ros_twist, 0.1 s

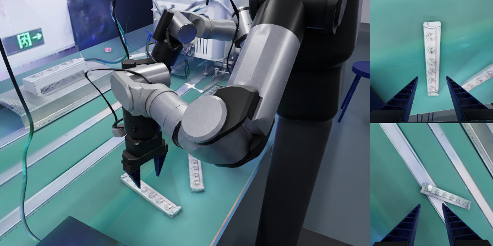R 479 33 122, 40 28 -87, 82 -54 21, 48. L 268 328 61, 3 0 -100, -25 -97 -1, 64. Camera -112 823 614, 41 -75 -52, -88 -48 0

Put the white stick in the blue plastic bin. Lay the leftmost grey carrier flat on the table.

right_twist: {linear: {x: 0.005, y: -0.001, z: -0.001}, angular: {x: 0.00, y: 0.00, z: 0.00}}
right_gripper: {position: 0.047}
left_twist: {linear: {x: -0.019, y: -0.006, z: -0.020}, angular: {x: -0.05, y: 0.10, z: 0.01}}
left_gripper: {position: 0.059}
